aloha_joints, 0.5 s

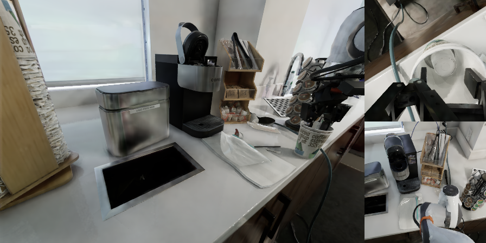R joints -9 -17 -15 -152 -7 136 17, 372 -159 107, 0 0 -100, 57 82 -1, 54. Camera 270 487 329, 74 -53 -42, -57 -82 4
[-0.154, -0.300, -0.254, -2.651, -0.120, 2.371, 0.291, 0.61]

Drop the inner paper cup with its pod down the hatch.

[-0.155, -0.414, -0.241, -2.591, -0.121, 2.201, 0.300, 0.62]
